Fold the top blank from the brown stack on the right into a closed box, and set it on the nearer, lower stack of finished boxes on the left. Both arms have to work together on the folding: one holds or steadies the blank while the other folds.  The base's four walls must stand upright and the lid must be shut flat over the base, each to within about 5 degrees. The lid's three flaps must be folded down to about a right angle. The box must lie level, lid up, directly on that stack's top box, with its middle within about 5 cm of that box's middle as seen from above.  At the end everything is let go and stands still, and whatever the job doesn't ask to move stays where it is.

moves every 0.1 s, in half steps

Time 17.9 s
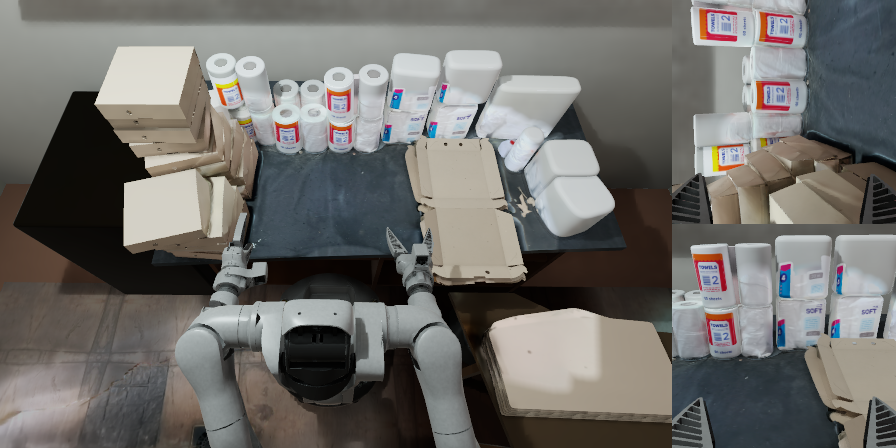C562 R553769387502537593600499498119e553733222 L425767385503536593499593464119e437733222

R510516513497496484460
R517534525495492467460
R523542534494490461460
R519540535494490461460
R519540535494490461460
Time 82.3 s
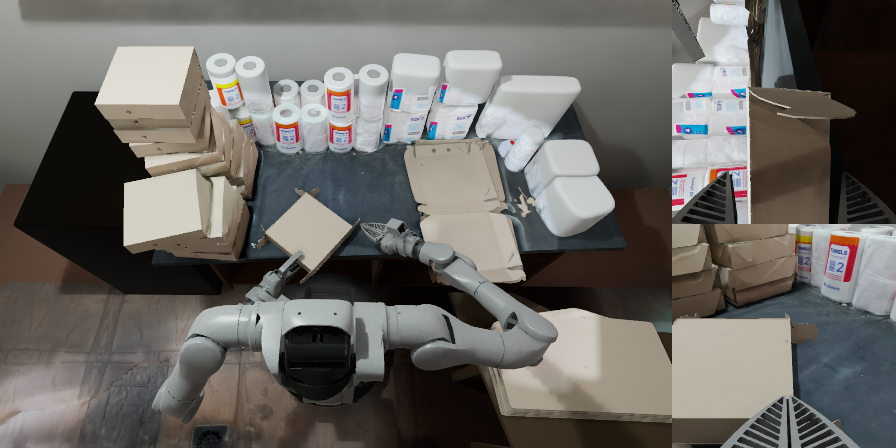C562 R519806408433548557564498577000e608736286 L462831386561519577488598485080e389755266

R510492502e486520482 L501500506
R506504493 L501500506
R502502495 L500500504500498500495
L500500504500498500495
L501500502500500500492
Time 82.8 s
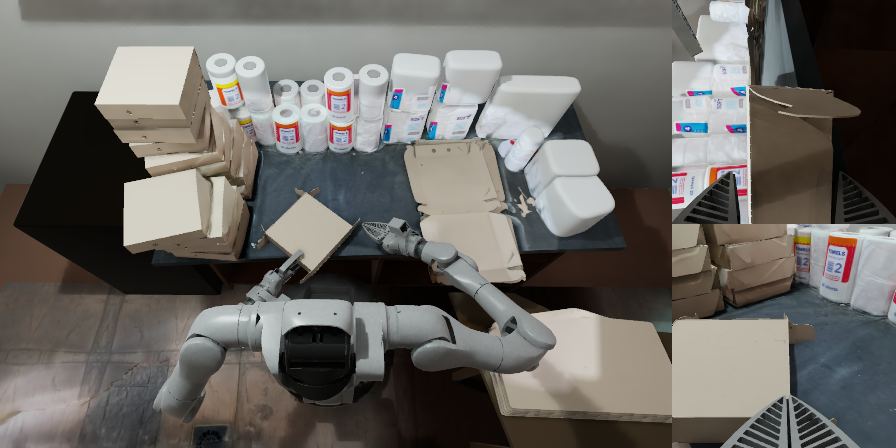C562 R520806408433548556564499577000e607738284 L462831387560519578488598485074e389755266

L500500500500500500492
L500500500500500500492
L500500500500500500492
L500500500500500500492
L500500500500500500492
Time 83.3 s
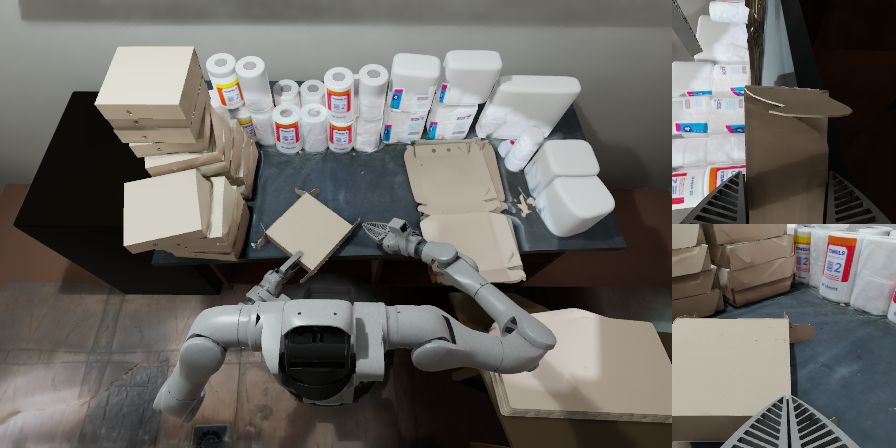C562 R520806408433548556564499577000e607738283 L462831387560519578488598485061e389755266

L500500500500500500492
L500500500500500500495
L500500500500500500495
L500500500500500500506
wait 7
L497452499500498500500
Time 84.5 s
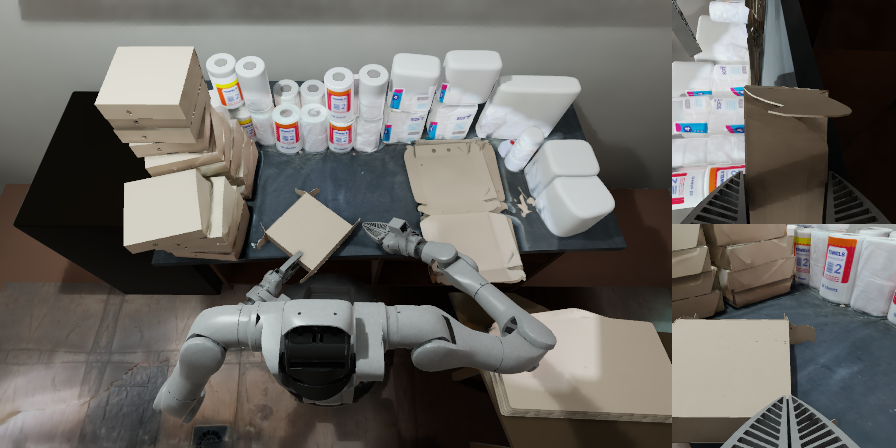C562 R520806408433548557564499577000e607738283 L462830387560519578488598485060e389754264

L496404500500494500500
L494378496500492500500
L495380489499492498500
L491382489499492498500
L485382491499494498500
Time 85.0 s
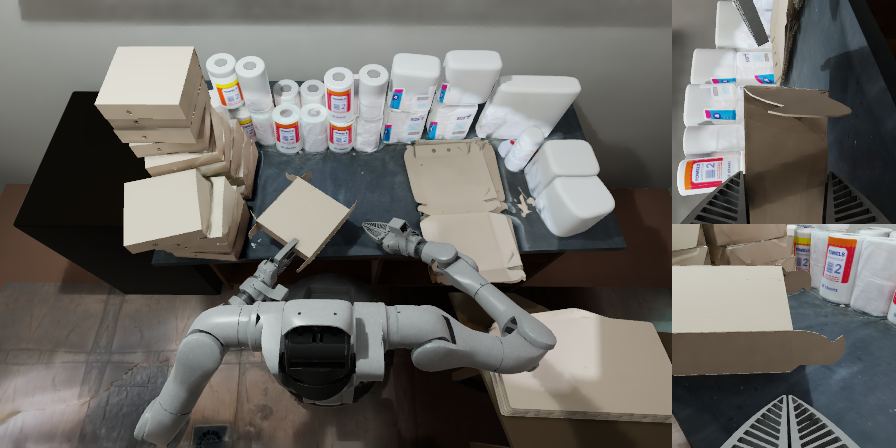C562 R520806408433548557564499577000e607738283 L459801387555519581489598485060e386743250

L476382491499492498500
L471386488500492500500e505446441
L460392489499490498500e510444441
L455394487499490498500
L446400486497490499500
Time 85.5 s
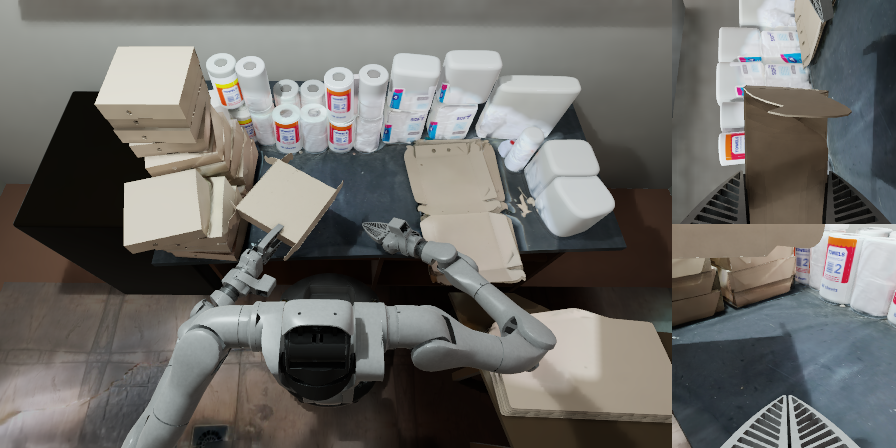C562 R520806408433548557564499577000e607738283 L449772386548519586490598484060e387728237

L440404487497490499500
L428414485499490498500
L419424484499488498500e526442454
L426448484497484499500e550468450
L434464487499478498500
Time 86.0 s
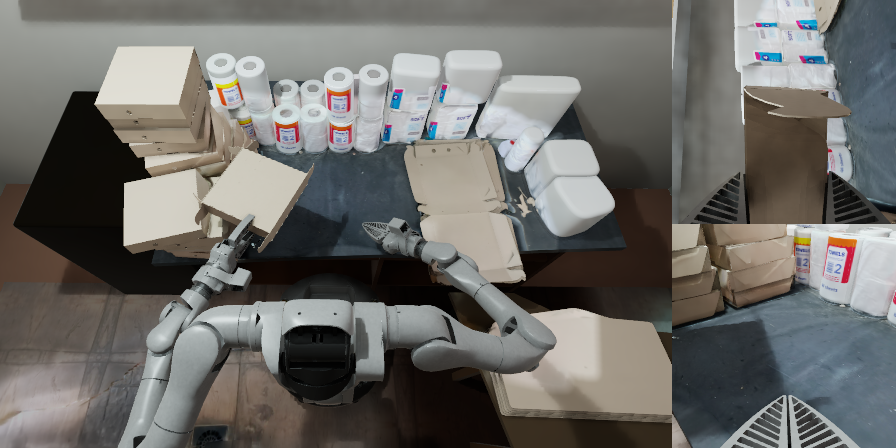C562 R520806408433548557564499577000e607738283 L430754383537519591492598483060e392715226

L439472489501478497500
L431478491499474498500
L424484491499470498500e585510464
L426488490500472500500e593524469
L425488493502472499500
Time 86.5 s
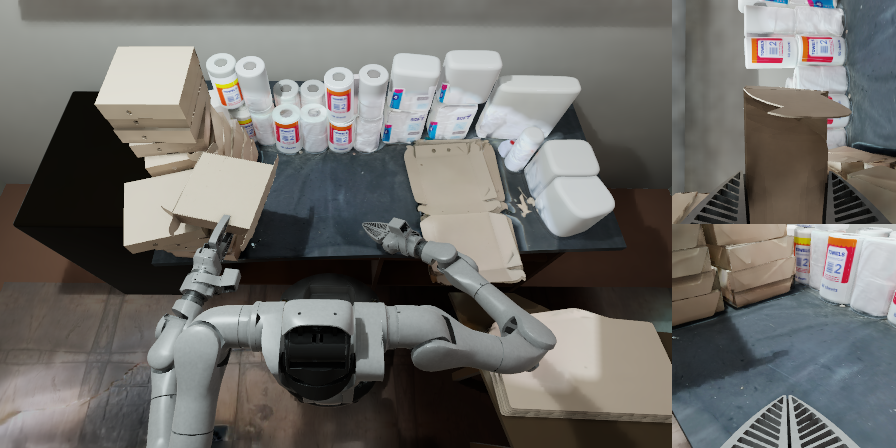C562 R520806408433548557564499577000e607738283 L415750381518520596496598481060e408714217

L425492493502472499500
L421496493500472500500
L449498493500482500500e549518497
L451500493500482500500e551522498
L439498494502476499500
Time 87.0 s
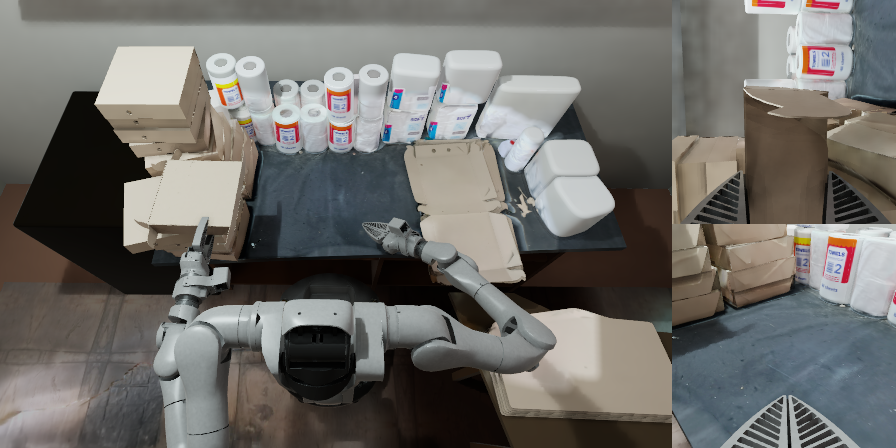C562 R520806408433548557564499577000e607738283 L398750379497520598500598480060e421717215

L427498492502472499500
L425500493502476499500
L430504493502480499500
L437506494500484500500e486504502
L462504497500490500500e478494499
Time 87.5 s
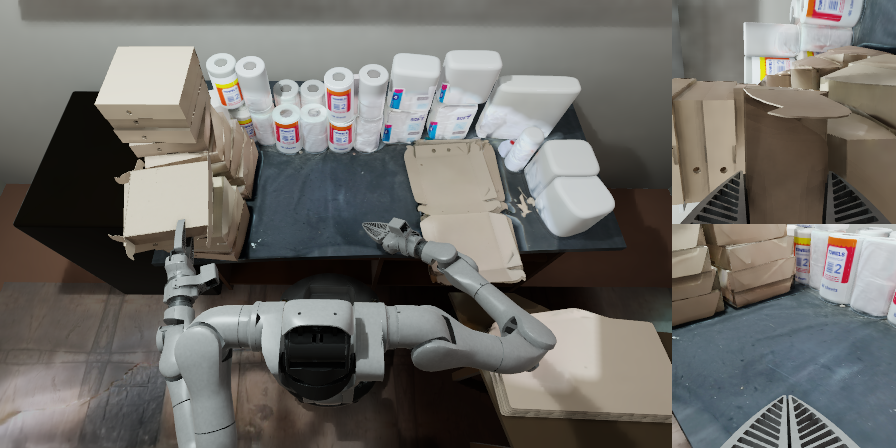C562 R520806408433548557564499577000e607738283 L382751377480519596504598481060e426721216

L473506498500494500500
L471508497500494500500
L466506497500492500500
L473504498502494499500
L478504499e483498501
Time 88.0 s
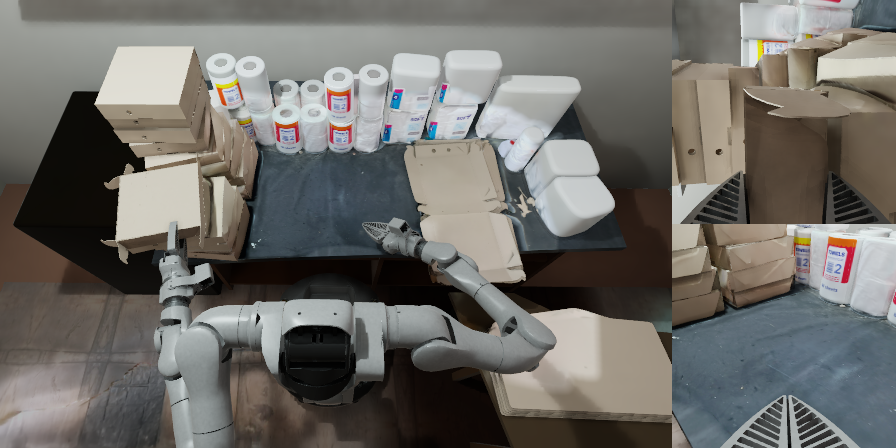C562 R520806408433548557564499577000e607738283 L376753377475519595504598481060e424721216

L482502499500496500500e480494500
L487502499
L489502500
L488502498500498500500
L487502499
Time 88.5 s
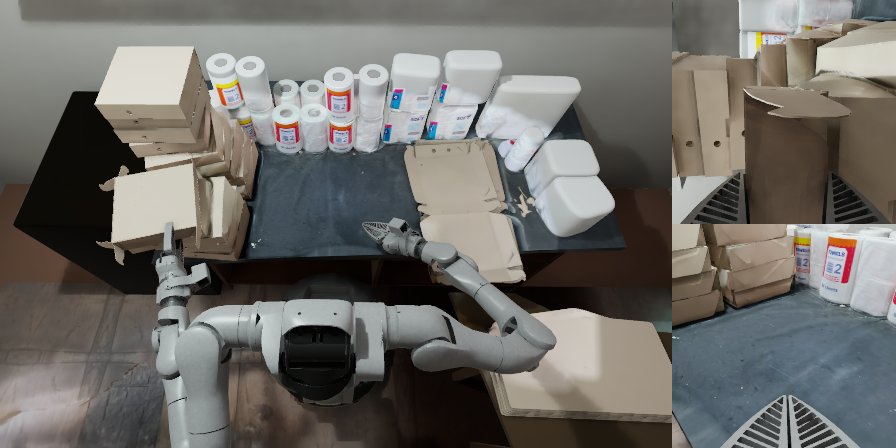C562 R520806408433548557564499577000e607738283 L373754376474520594504598481060e421721217

L487502499502496499500
L491500499
L496498500
hold
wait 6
L500508500
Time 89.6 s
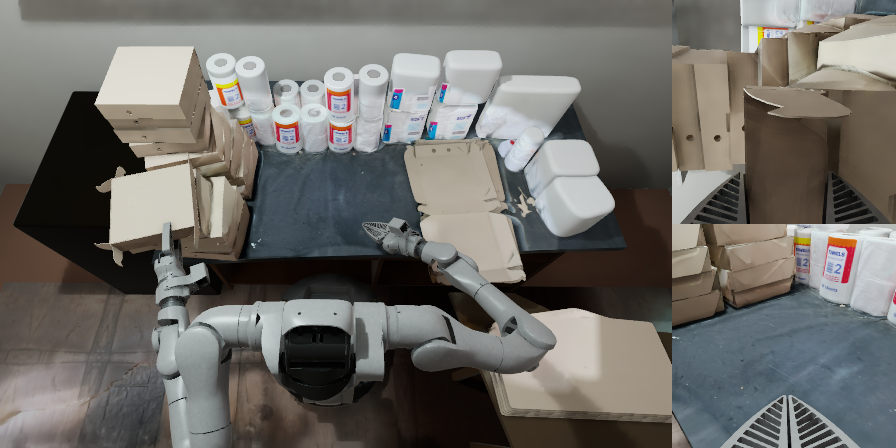C562 R520806408433548557564499577000e607738283 L372754376472519594505598482060e421722217

L500514500
L500516500
L503514501
L505512502
L504510500e487496501
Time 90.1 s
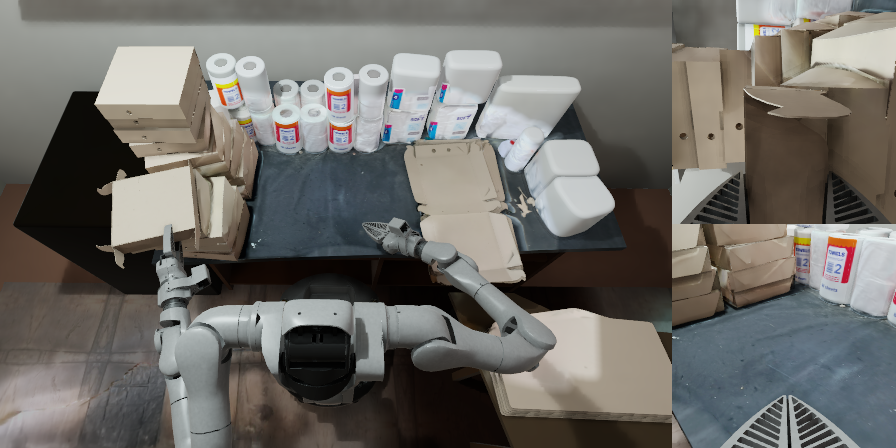C562 R520806408433548557564499577000e607738283 L371757376472519594505598482060e421723217

L503510501e487494499
L500514500
L502508499
hold
hold
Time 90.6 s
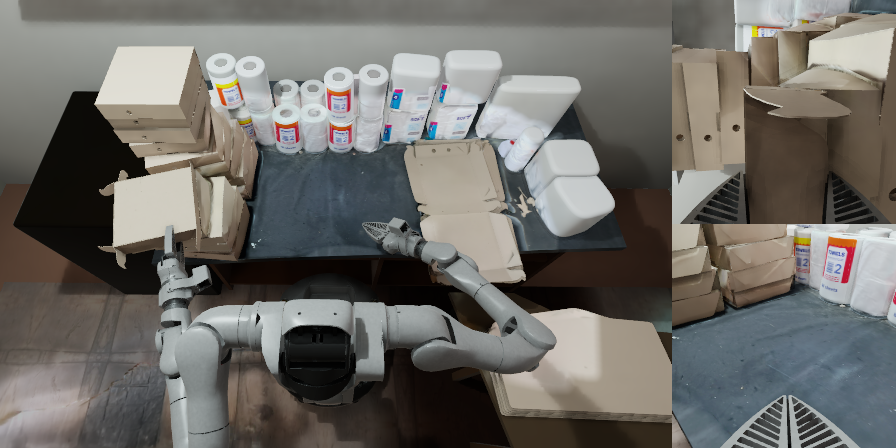C562 R520806408433548557564499577000e607738283 L372759376472519594505598482060e420723217

hold
L500500500500500500528
L500500500500500500528
L502502499500500500518
hold
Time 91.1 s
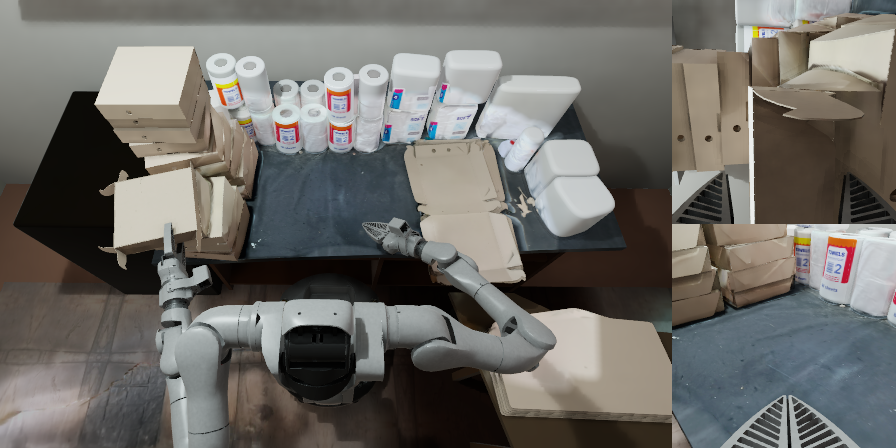C562 R520806408433548557564499577000e607738283 L372759376472519594505598482086e420723217

hold
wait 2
L506500478
L510500463
L515504459
L511504476
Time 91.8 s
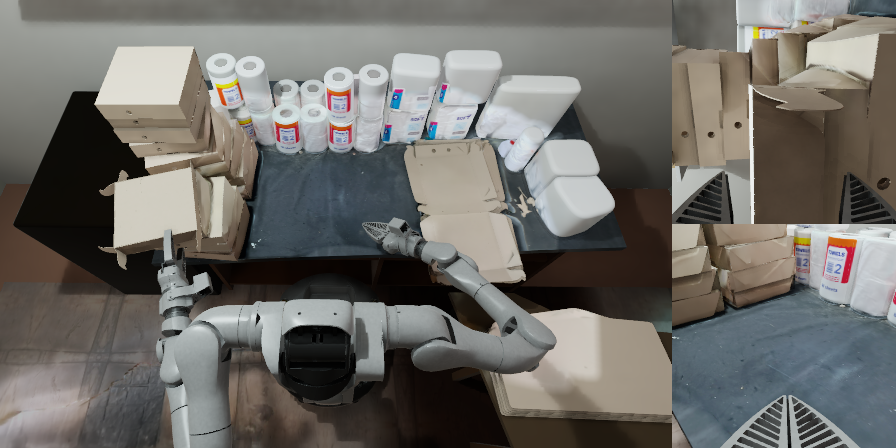C562 R520806408433548557564499577000e607738283 L373759370471519594505598482087e424716215

L508502479
L509500481
L509502481
L508502483
L507500486
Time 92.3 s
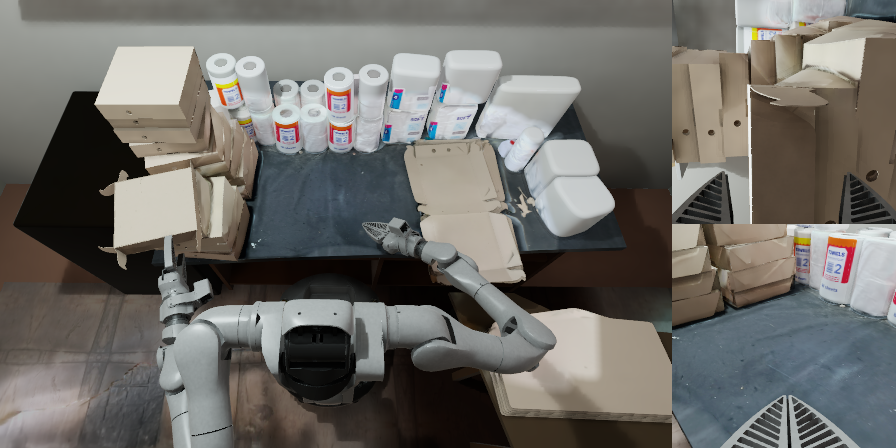C562 R520806408433548557564499577000e607738283 L374759366471519594505598482087e427711213

L509500490
L507500491
L507500491
L507500491
L506502493
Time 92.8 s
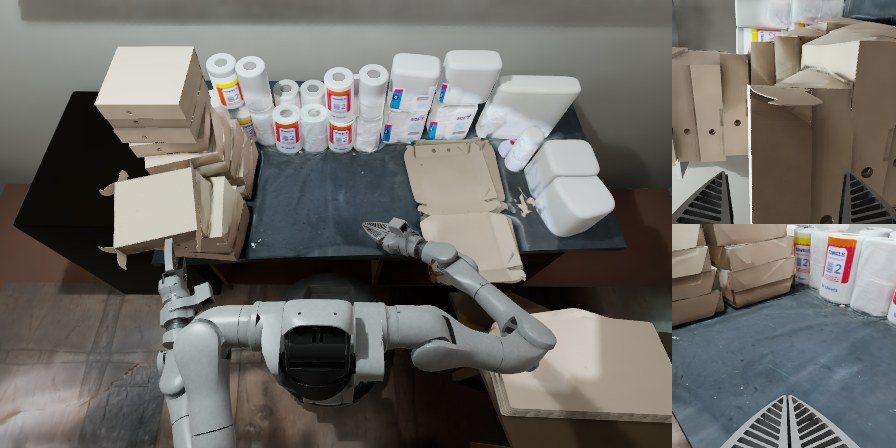C562 R520806408433548557564499577000e607738283 L375759363471519594505598482087e429708212

L506500498
L504500500
hold
L503500501
L503500501
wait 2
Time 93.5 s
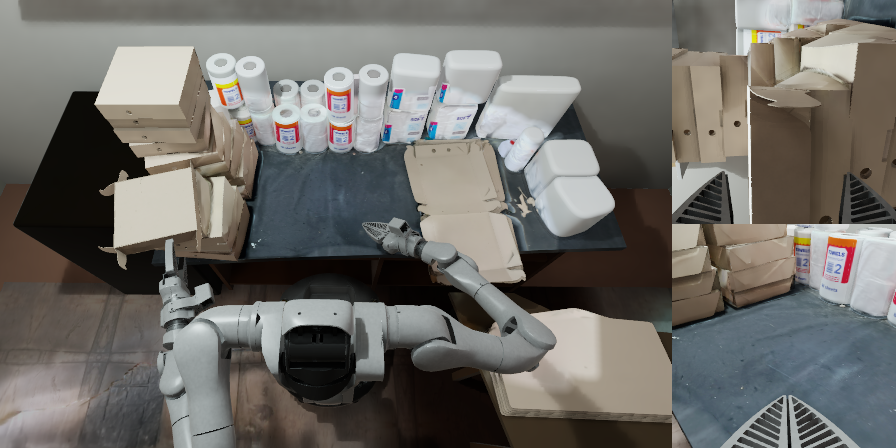C562 R520806408433548557564499577000e607738283 L375759363472519594505598482087e429708212

hold
hold
hold
hold
hold
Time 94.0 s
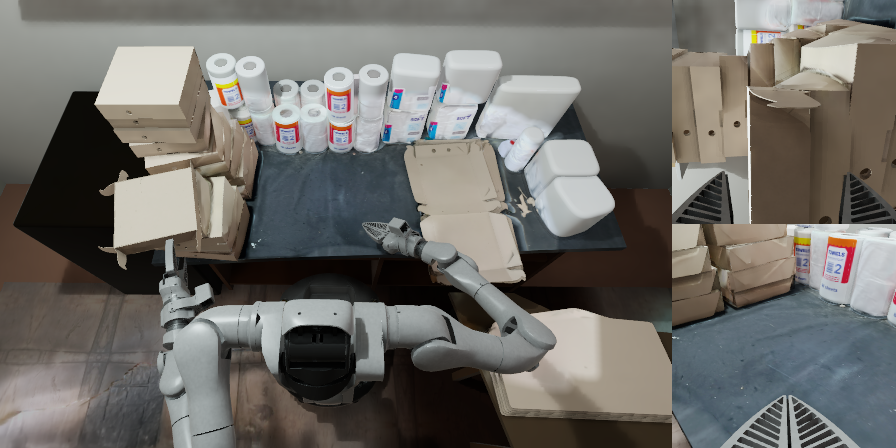C562 R520806408433548557564499577000e607738283 L376759363472519594505598482087e429708212

hold
hold
hold
hold
hold
